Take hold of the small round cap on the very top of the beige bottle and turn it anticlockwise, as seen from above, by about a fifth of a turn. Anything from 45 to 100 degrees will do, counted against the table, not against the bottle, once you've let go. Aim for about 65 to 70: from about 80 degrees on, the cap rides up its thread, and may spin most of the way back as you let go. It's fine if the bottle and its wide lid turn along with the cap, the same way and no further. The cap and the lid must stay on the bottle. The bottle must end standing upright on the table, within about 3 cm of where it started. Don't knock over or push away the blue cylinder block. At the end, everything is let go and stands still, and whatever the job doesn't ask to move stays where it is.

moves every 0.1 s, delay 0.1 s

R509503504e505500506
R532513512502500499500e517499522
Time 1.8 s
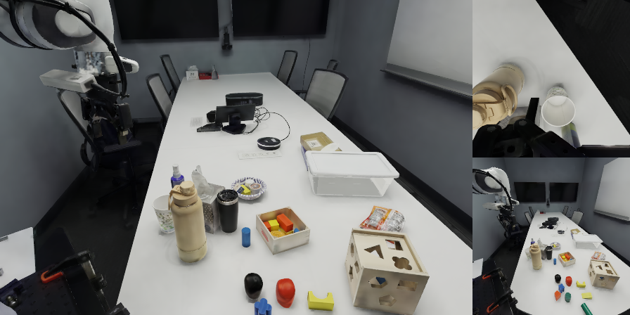C527 R417570407493600495411496546088e379454310

R564527520503500498500e534500542
R597543523504500497500e552505560
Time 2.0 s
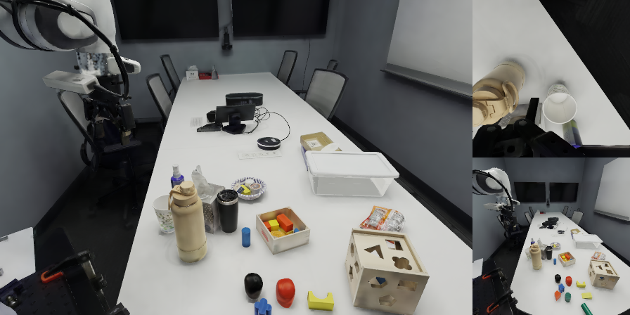C527 R421571409494600497412496547088e381454312

R615556520502500496500e566511571
R613561514501499496500e568516570
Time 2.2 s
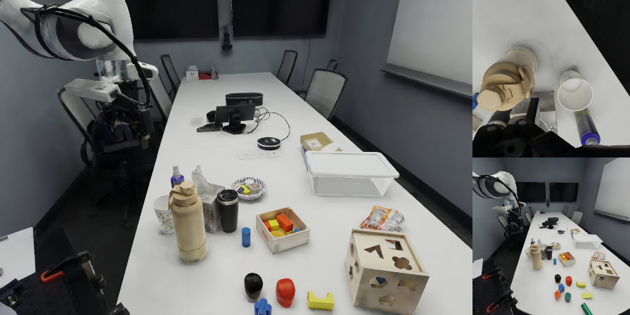C527 R438578411497600501412497548088e389454320

R588553509499498497500e556518557
R552534508499498498500e537514538
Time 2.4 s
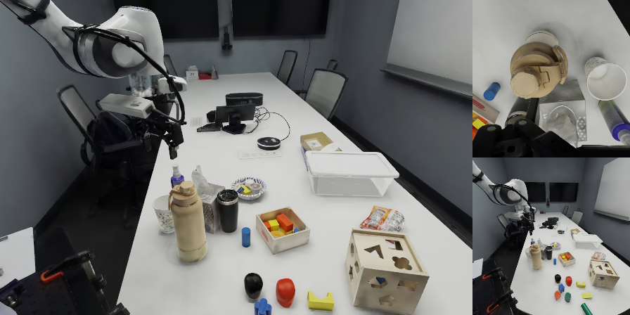C527 R454587411499600501412499548088e397456328

R525515509
R509501509
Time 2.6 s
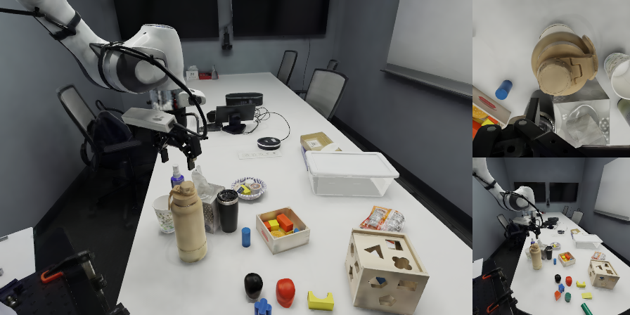C527 R459592411499600500413499549088e402458333

R503494507500497499500
R503494504
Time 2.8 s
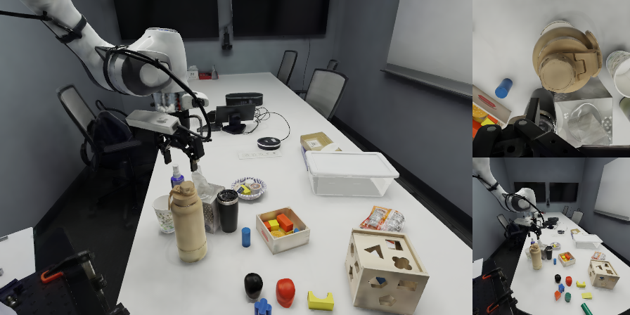C527 R459592413499600501412499548088e403458334

R504495502
R503496500
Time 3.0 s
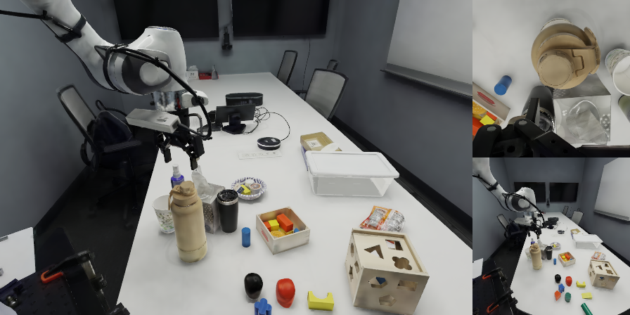C527 R460592414500600501412499547088e403458334

R502498499
R500499498
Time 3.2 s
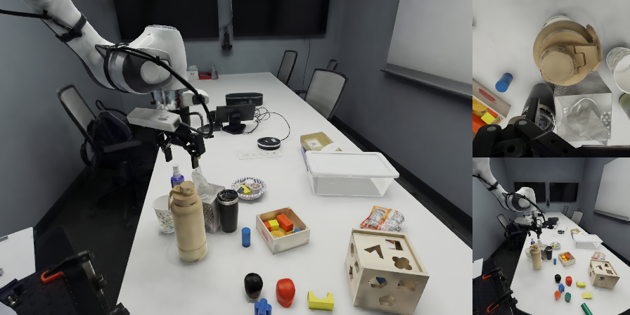C527 R460591414500600501412500547088e403458334

R499499498
R498499499
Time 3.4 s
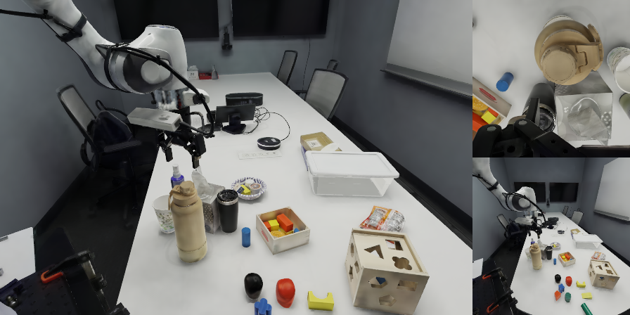C527 R461591414500600501411500546088e403458334

R499499499
hold
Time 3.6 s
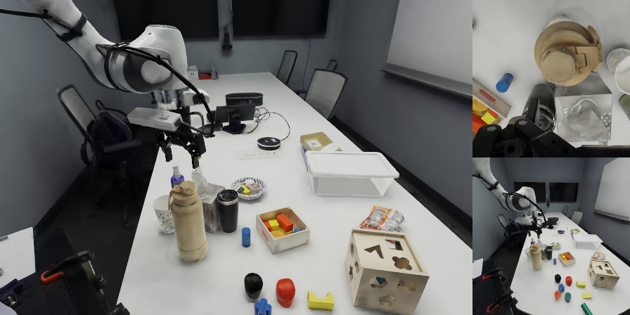C527 R460591413500600501411500546088e403458334

hold
hold
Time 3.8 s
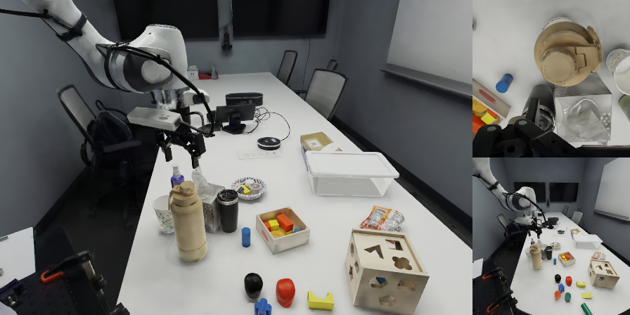C527 R460591413500600500411500546088e403458334

R502505494
R505510489
R507516483
R508521480
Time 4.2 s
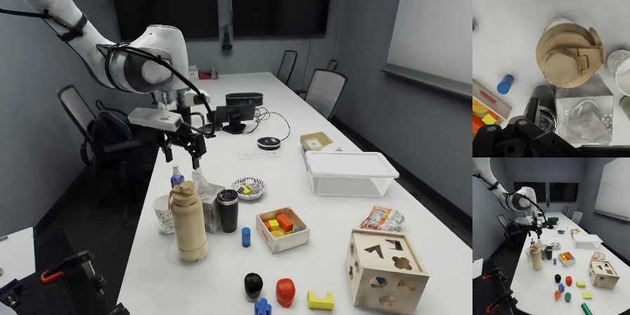C527 R461592411499600500411500546088e403458334

R508522482
R507523488501500499494
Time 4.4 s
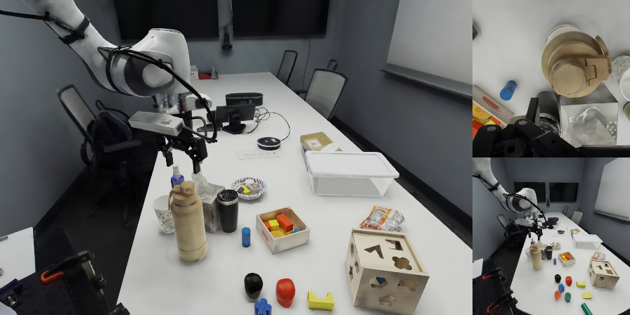C527 R462594408499600499411499546088e404459334

R505521493501500499494
R504519497502500498495
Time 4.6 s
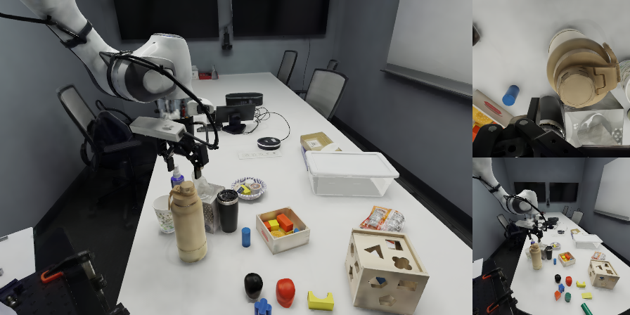C527 R463596407498600499411499546082e405459334

R503518498
R503516498
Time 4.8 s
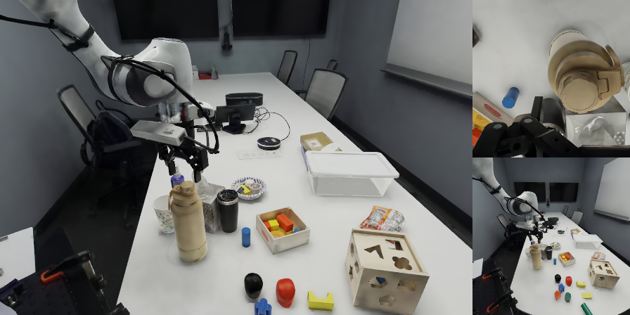C527 R463598406499600499411499546082e405459335

R503515498501500499492
R503515499501500499492
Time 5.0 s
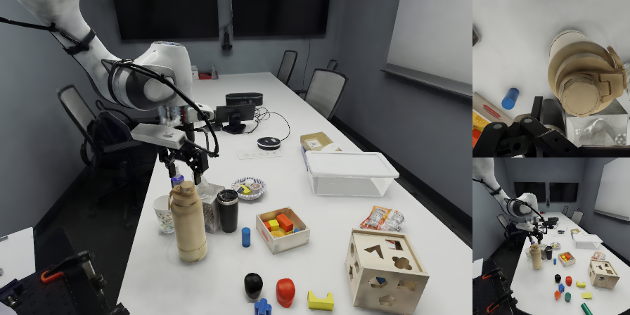C527 R463600406499600499411499546080e406460336

R504514500502500499493
R504512501
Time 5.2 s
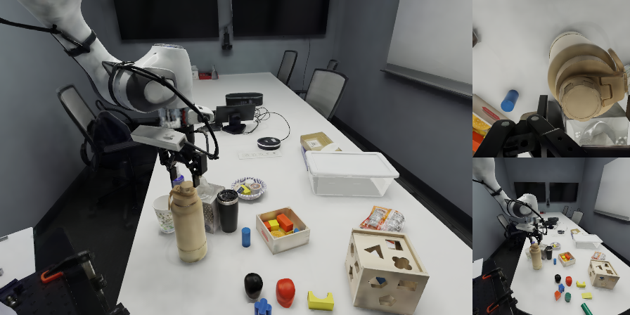C527 R462601406498600499411499546073e406460336

R504510500
R504508500
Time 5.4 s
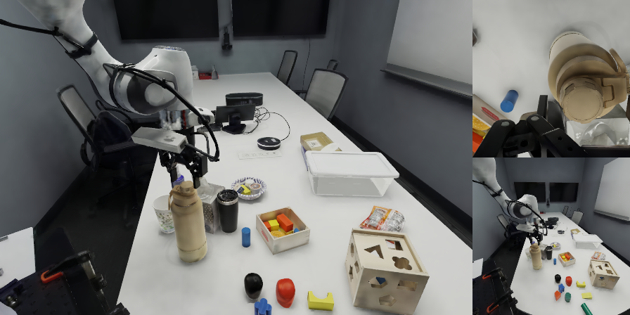C527 R463602406499600499411499546073e407460337

R503506500
R503506501
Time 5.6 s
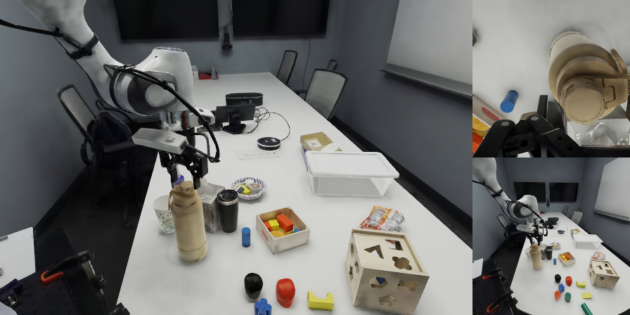C527 R463602406499600499411499546073e407460337

R503506501
R502505500
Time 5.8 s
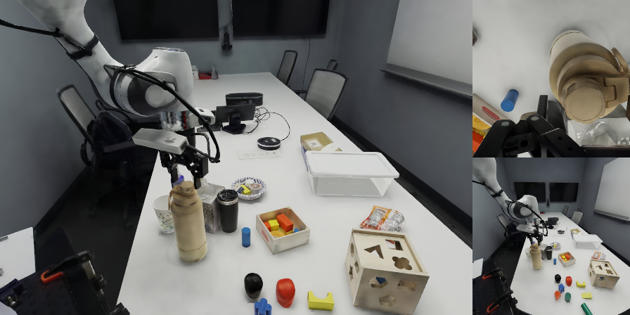C527 R463602406499600500411499546073e407460337

R500504500
R499502500
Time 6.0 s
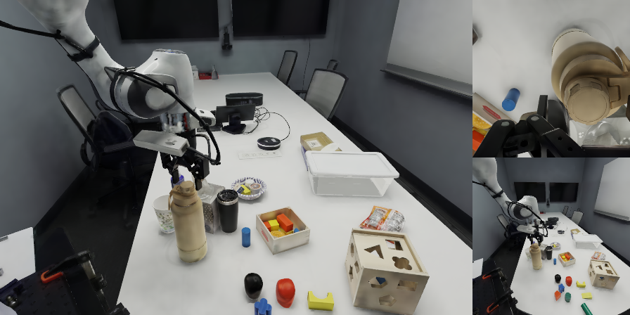C527 R464603406500600500411500546073e408461337

R498500501
R498499502
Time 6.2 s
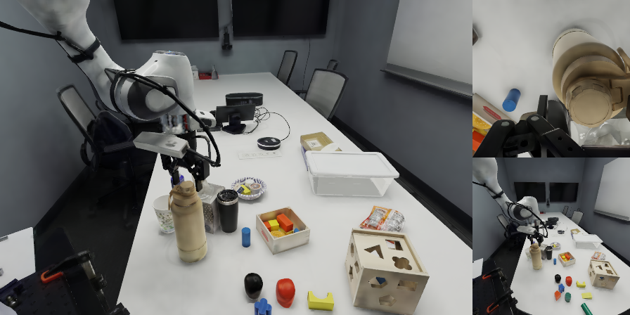C527 R464604406500600500411500546073e408461337

R498499502
R498499501
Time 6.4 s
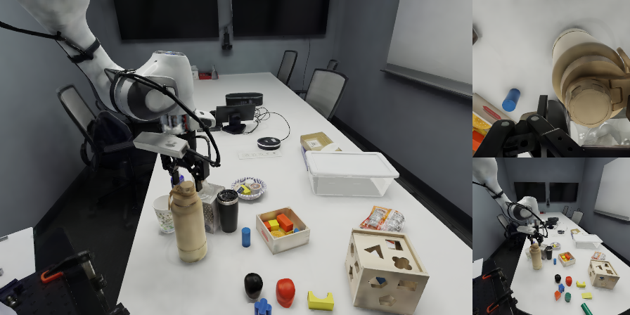C527 R464604406500600500411500546073e408461338

hold
hold
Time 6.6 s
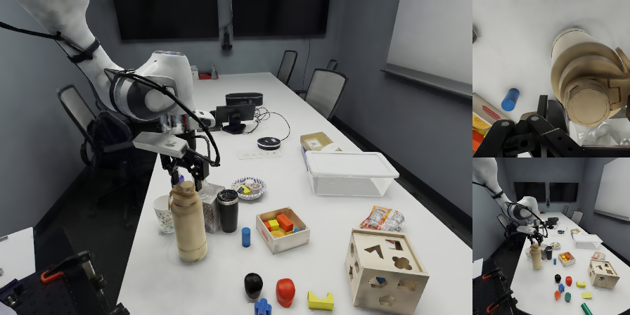C527 R464604406500600501411500546073e408461338

hold
hold
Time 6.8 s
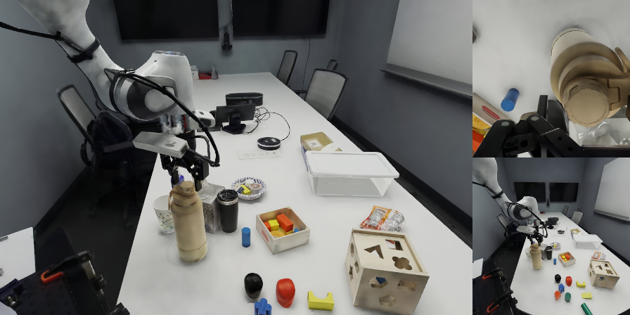C527 R464604406500600501411499546073e408461338

R500499500500500500460
R500499500500500500460
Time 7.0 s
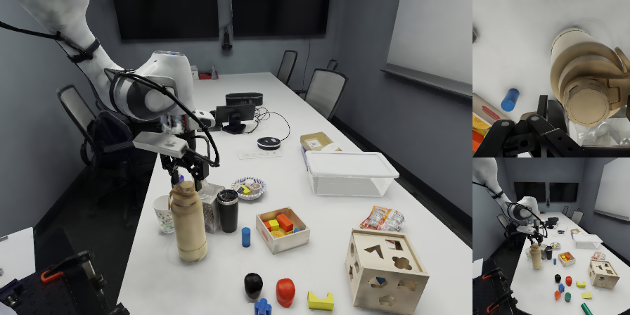C527 R464604406500600501411499546071e408461338

R500499500500500500460
R500499500500500500460
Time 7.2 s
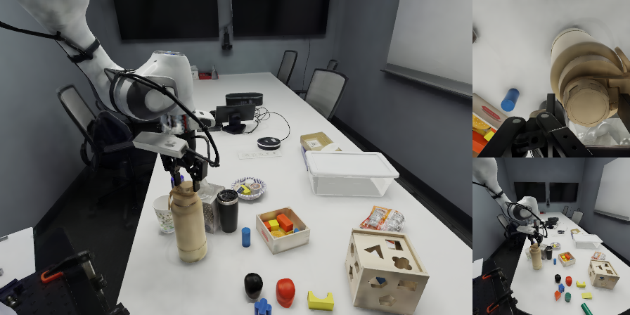C527 R464604406500600501411499546055e408461338

R500499500500500500460
R500499500500500500460
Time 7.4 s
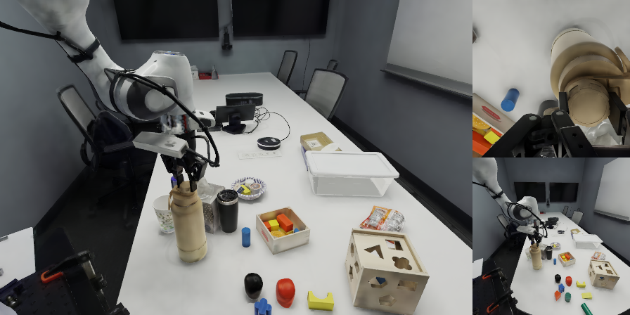C527 R464604406500600501411499546038e408461338

R500499500499492500462
R500499500500483500462
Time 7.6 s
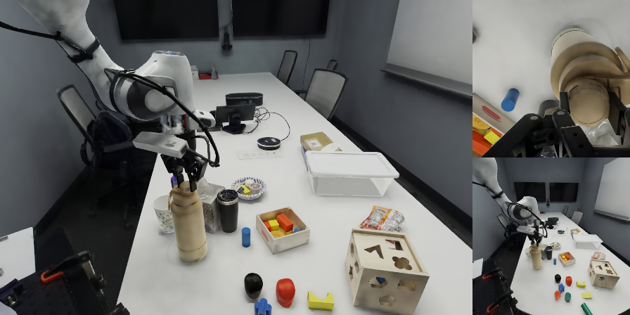C527 R464604406500600501411499545038e408461338

R500499500500468500462
R500499500500456500490
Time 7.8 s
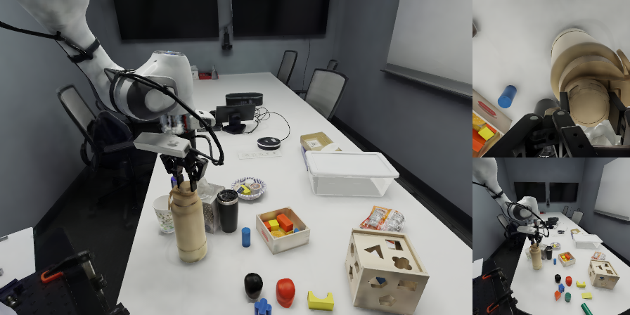C527 R464604406500600501406499533038e408461338

R500498500500449500490
R500498500500445500490
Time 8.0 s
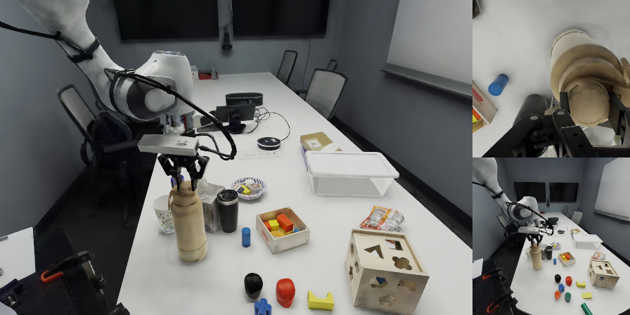C527 R463604406500600501401499515038e408461338

R501498500500444499490
R501498499500443499490
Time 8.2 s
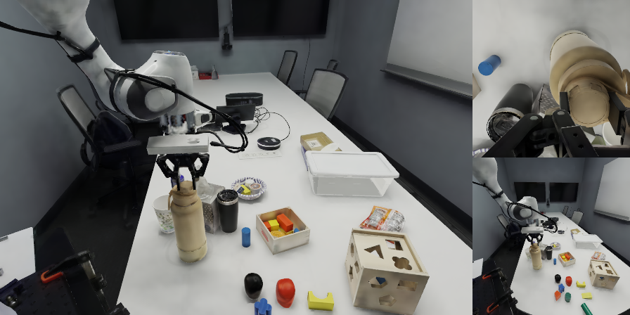C527 R463603406499600501402499480038e408461337

R501498499499451499490
R502499499499458499490
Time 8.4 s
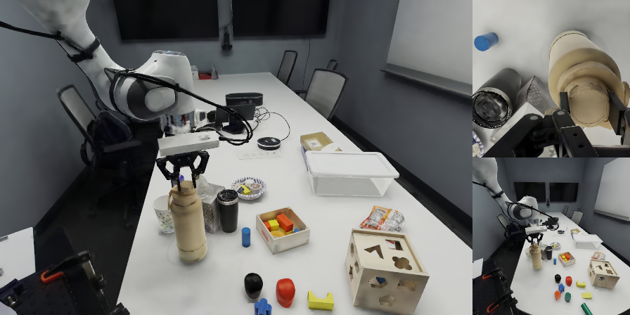C527 R463603406499600501411500455038e408461337

R502499499499473499490
R502499499499485499490
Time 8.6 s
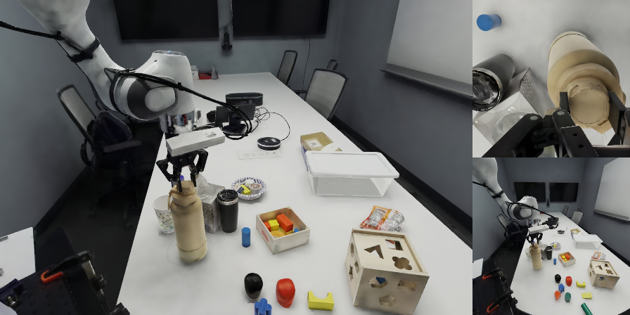C527 R463603406499600501420500440038e408461337

R502499499499493499490
R502499499499496499490
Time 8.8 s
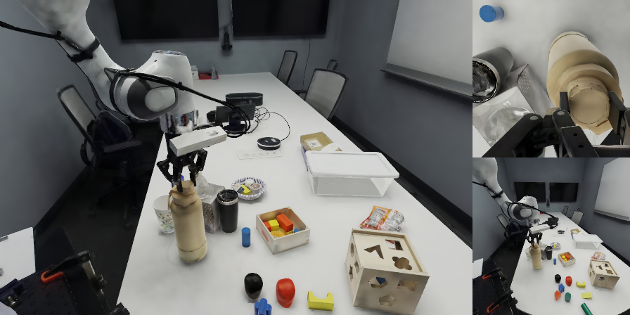C527 R463603406499600501422500437038e408461337

R502499499
R502499499
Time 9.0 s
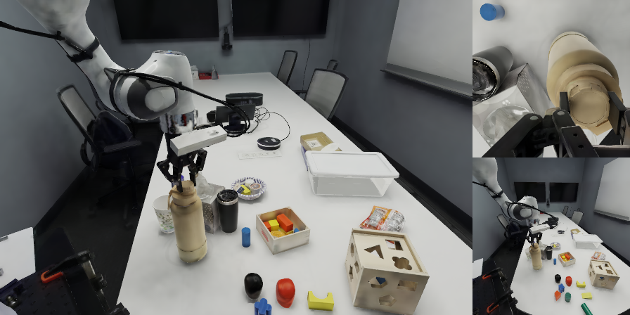C527 R463603406499600501423500436038e409461337

R502499499
hold
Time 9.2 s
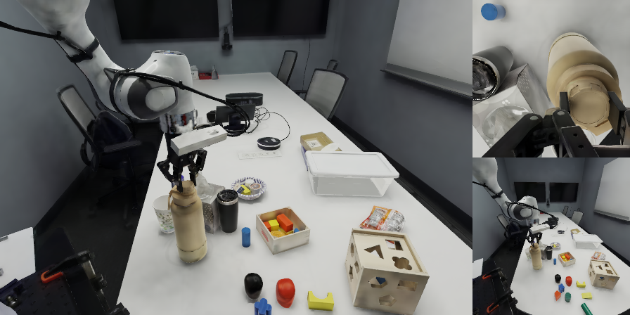C527 R463603406500600500424500435038e409461336

hold
hold
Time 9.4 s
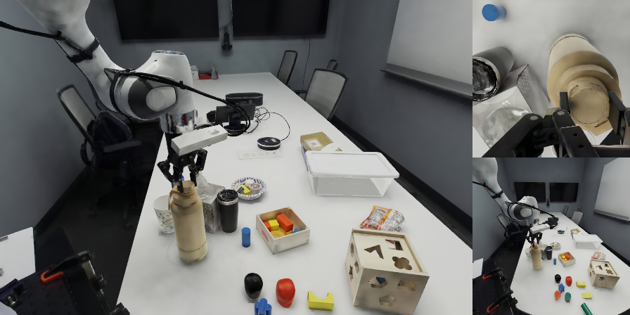C527 R463603406500600500424500435038e409461336

hold
R500499500500501500540
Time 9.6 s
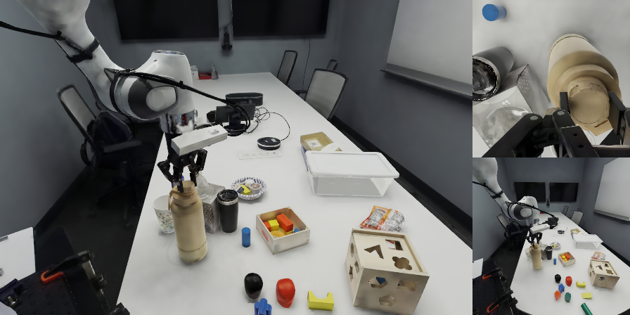C527 R463603406500600500424500435038e409461336

R500499500500501500540
R500497500500501500540
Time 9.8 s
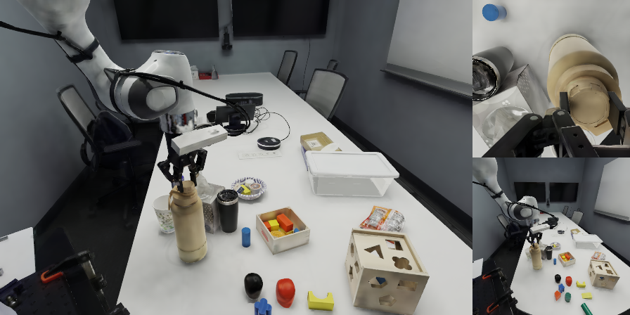C527 R463603406500600500424500435046e409461336

R500495500500501500540
R499484500500501501532
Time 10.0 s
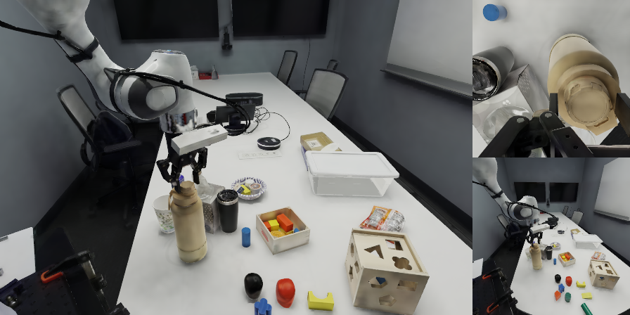C527 R464603406500600501424501435066e409460336

R499473499499501501522
R499462499500501501512
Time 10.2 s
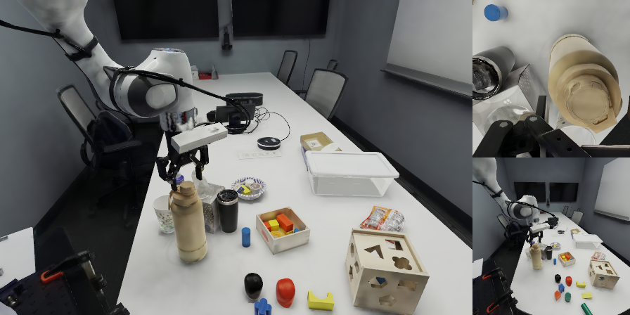C527 R464601406500600500424500435080e408460335

R498454500
R497465500
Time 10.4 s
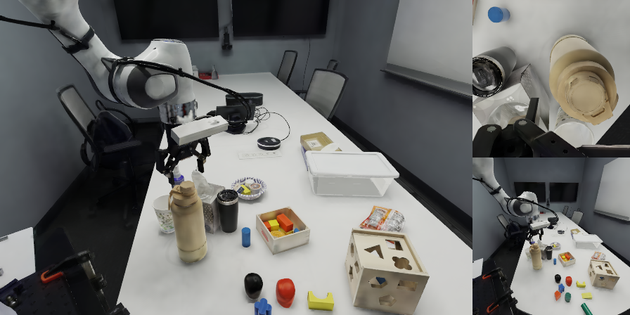C527 R464596406501600499424500435088e405459333

R496479499
R496493499
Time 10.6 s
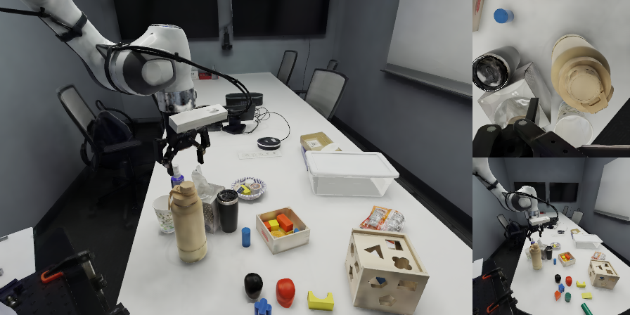C527 R464589406502600500424501436088e402457330

R496501499
R496504500
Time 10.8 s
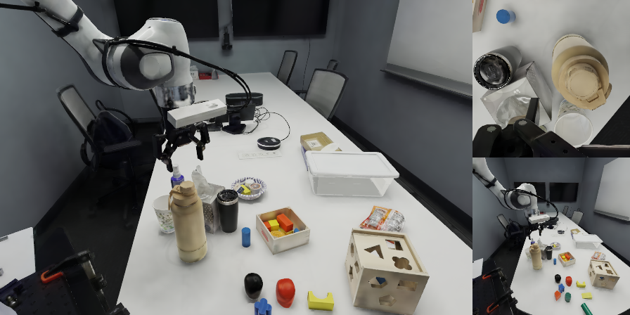C527 R464588406502600500424501436088e401457330

R496504500
R497504500
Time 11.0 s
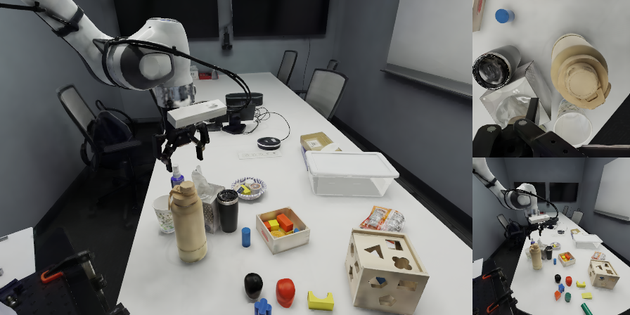C527 R464588406501600500423501436088e401457330

R498504500
R499503500
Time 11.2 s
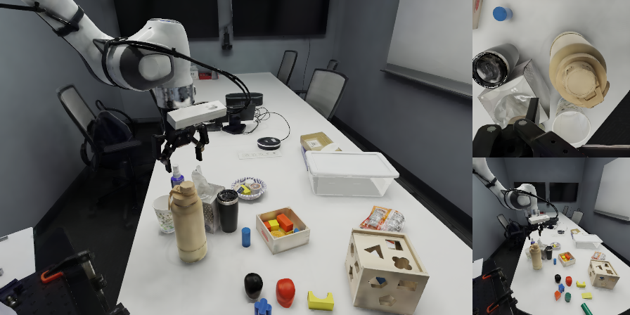C527 R463588406500600500424500436088e401457330

hold
hold
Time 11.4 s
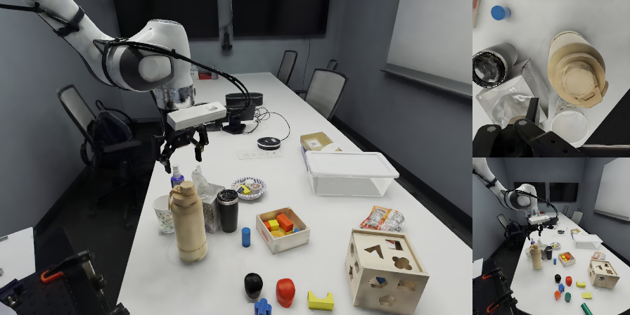C527 R463589406499600500424500435088e401457330

hold
hold
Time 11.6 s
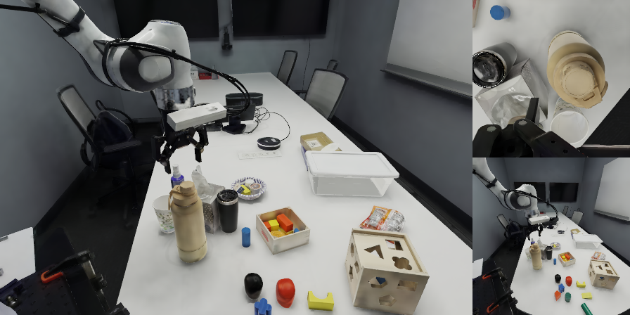C527 R463589406499600500424499435088e401457330

hold
hold
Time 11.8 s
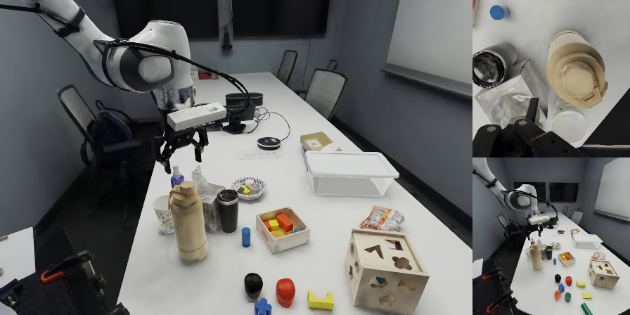C527 R463589406499600500424499435088e401457330

hold
hold
